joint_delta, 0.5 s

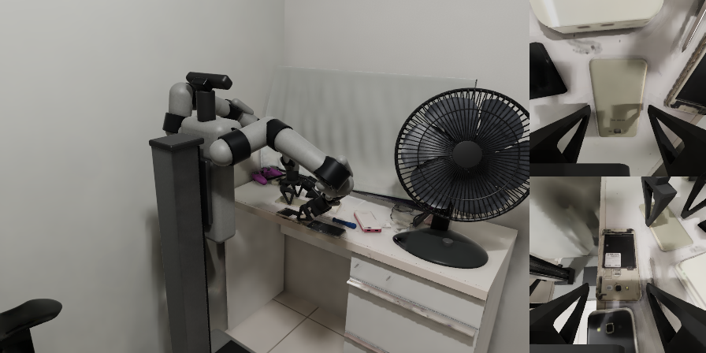R joints -13 76 -37 -119 19 1 -48, 356 -148 30, 2 71 -70, 100 -4 0, 89. L joints -73 0 -97 -55 50 43 -34, 473 5 21, 1 -7 -100, -97 -24 1, 89. Camera -835 -954 715, 71 61 -34, 65 -76 0

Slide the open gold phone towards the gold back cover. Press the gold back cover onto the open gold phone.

R504490499510482504501501 L510495497507489490503500
